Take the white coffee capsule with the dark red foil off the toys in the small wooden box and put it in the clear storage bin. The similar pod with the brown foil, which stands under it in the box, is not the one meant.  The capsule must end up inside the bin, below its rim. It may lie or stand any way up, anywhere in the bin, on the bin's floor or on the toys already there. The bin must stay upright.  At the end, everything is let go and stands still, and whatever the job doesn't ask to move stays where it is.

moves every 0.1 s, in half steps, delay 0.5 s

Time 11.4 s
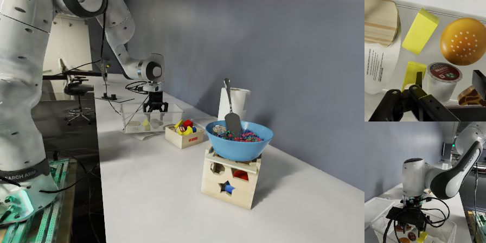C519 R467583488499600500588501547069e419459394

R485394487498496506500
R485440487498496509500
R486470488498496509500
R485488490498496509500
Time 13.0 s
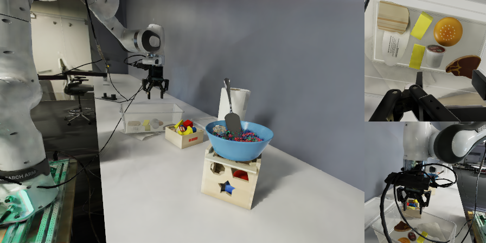C519 R467551487499600500588501547068e407453389

hold
hold
hold
hold
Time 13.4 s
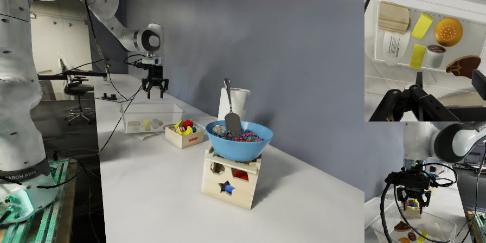C519 R467551487499600500588501547068e406453389

hold
hold
hold
hold
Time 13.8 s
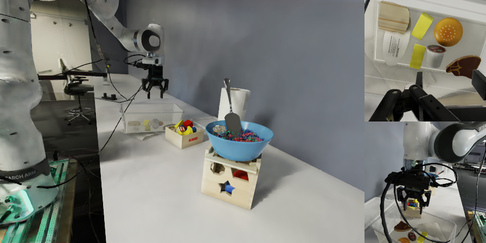C519 R467551487499600500588501547068e406453389

hold
hold
hold
hold
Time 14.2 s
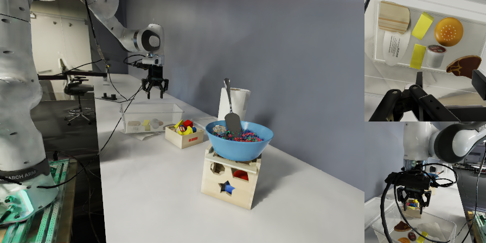C519 R467552487499600500588501547068e406453389

done
